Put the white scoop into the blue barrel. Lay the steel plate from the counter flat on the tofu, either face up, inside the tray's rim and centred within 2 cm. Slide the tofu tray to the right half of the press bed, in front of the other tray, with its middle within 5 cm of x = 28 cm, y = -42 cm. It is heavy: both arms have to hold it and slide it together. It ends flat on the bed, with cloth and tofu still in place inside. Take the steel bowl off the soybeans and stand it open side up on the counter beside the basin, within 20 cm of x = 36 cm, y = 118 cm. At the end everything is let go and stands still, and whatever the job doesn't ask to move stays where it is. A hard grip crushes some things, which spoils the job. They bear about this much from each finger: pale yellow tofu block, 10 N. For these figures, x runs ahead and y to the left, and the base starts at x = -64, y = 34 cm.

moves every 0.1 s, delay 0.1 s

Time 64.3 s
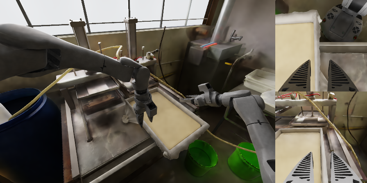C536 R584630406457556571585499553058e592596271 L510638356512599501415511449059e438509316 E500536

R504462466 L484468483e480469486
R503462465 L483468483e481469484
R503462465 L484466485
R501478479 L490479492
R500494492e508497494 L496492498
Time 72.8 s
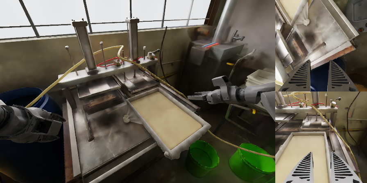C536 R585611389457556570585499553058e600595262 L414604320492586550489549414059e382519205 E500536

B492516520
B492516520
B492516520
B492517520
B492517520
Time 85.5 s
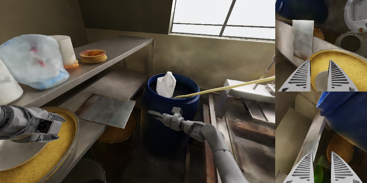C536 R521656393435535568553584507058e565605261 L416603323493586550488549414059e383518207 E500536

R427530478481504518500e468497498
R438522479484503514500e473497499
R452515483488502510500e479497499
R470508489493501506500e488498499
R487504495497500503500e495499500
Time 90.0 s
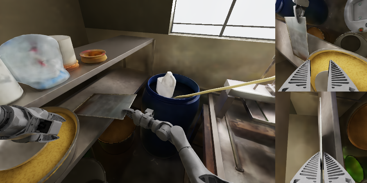C536 R476644396427517566515598491006e548602265 L416603323493586550488549414059e383518207 E500536

R508444495506500508494
R511436493507500509493
R513435489507500509492
R515437485506500508492
R517438483506500508492
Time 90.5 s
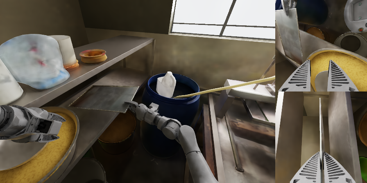C536 R482621392426505567505600498009e549604258 L416603323493586550488549414059e383518207 E500536

R510457489505499506492e506503489
R502477495503499504492e505502496
R499490498
R500488500502500503492
R500486501502500503492
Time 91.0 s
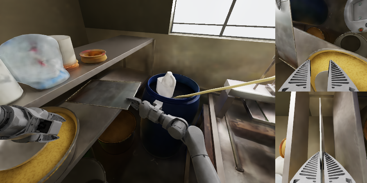C536 R485612388425501566502600501009e550605254 L416603323493586550488549414059e383518207 E500536

R500485501502500503492
R500487501502500502492
R500491501
R500495501
R499496500
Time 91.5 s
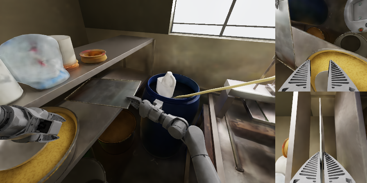C536 R486609388425499566500600502009e551605254 L416603323493586550488549414059e383518207 E500536

R500497500
hold
hold
hold
R505502498500501501492e500501496
R520506493500504503492e502502486
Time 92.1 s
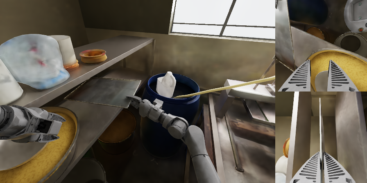C536 R486608388425498566499600503009e551606253 L416603323493586550488549414059e383518207 E500536

R543514484499507506492e505504472
R564523473497510507492e508505460
R578528458497512507492e510503447
R588528443498513507492e512499438
R594527430498513505492e513494432
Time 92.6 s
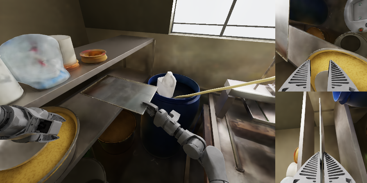C536 R516614377439490578488599503009e554606236 L416603323493586550488549414059e383518207 E500536

R595522419498513502492e514487428
R589513411498512499492e515480426
R580503409498510498492e515473429
R566494412498507496492e514469436
R552488420498504495492e513468445
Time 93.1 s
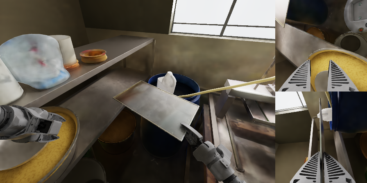C536 R563617339459489590489599507009e561599204 L416603323493586550488549414059e383518207 E500536

R537485433498502495492e511469455
R524486450498501496492e508474466
R512491469e505483479
R503497486e503492491
R499500495
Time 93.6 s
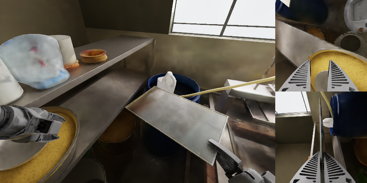C536 R579611315462493592496600506009e565587186 L416603323493586550488549414059e383518207 E500536

R499500497
R499500497
R499500497
hold
hold
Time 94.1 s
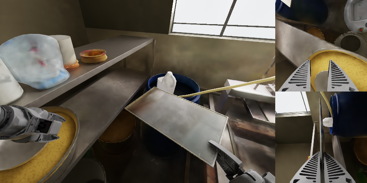C536 R579611314462494592495600505009e565587185 L416603323493586550488549414059e383518208 E500536

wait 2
B498498494
B494495489
B490493484
B486490481
B483489480
B482488480
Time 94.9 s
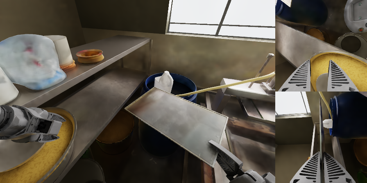C537 R581611312462494592495600505009e566587183 L419603322493586550487549414059e385518207 E500536

B481488481
B481487481
B481487481
B480487481
B480488480
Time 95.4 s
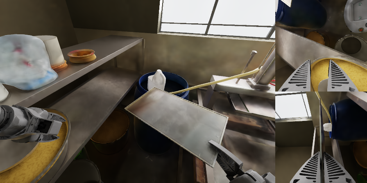C536 R579612311463494593495600505009e563588183 L416604322493586550487549414059e382520207 E500536

B480488480
B481488480
B481488481
B481487481
B481487481
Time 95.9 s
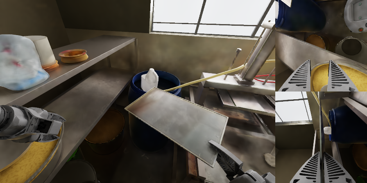C536 R579610316462494592495600505009e565586188 L416602325493586550488549414059e383518210 E500536

B481487481
B481487481
B481487481
B481488481
B483487480
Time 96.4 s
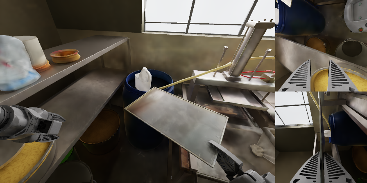C537 R579613311463494593495600505009e563589183 L416605322493586550487549414059e382521207 E500536

B485486480
B487484480
B488484480
B489483480
B489483480
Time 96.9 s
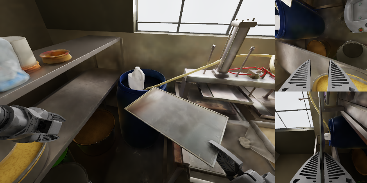C537 R580616314463494593495600505009e564591185 L417608325493586550487549414059e383523210 E500536

B489483480
B489483480
B490483480
B490484480
B490484480
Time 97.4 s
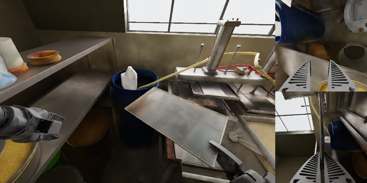C536 R577610314462494592495600505009e562586185 L414602323493586550488549414059e381518208 E500536

B490484480
B490483480
B489483480
B489483480
B489483480
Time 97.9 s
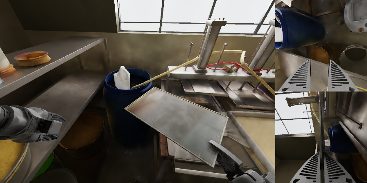C536 R577611312462494592495600505009e562587183 L414603322493586550487549414059e381519207 E500536

B490483480
B490483480
B490483480
B490483480
B490483480
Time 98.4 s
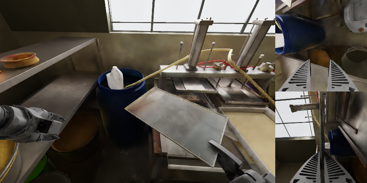C536 R581613316462494592495600505009e566589187 L418605326493586550487549414059e385520211 E500536

B490483480
B490483480
B489483480
B489483480
B489483480
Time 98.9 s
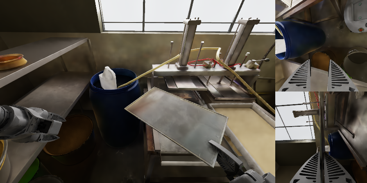C536 R579612315462494592495600505009e564588187 L417604325493586550487549414059e383520210 E500536

B490483480
B490483480
B490483480
B490483480
B490483480
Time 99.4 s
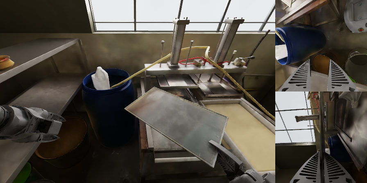C536 R578611311462494592495600505009e564587182 L415603320493586550488549414059e382519205 E500536

B490483480
B490483480
B490483480
B490483480
B490483480
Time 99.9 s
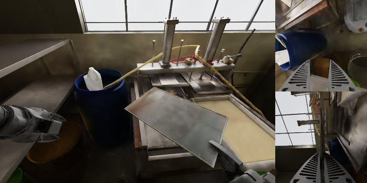C537 R580612311462494592495600505009e565588183 L417604321493586550488549414059e384520206 E500536

B492486486
B494490491
B496494496
hold
hold
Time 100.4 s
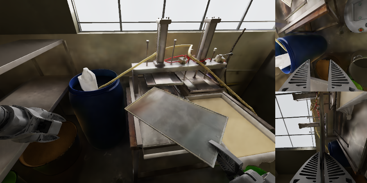C536 R576612312460494592495600505009e564588184 L413604319492586550489549414059e382519204 E500536

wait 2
R503499502e502500500
R511497506501503499492e505499499
R523496512502506498492e508497497
R534495517503509498492e513495495
R542495519502512498492e516494494
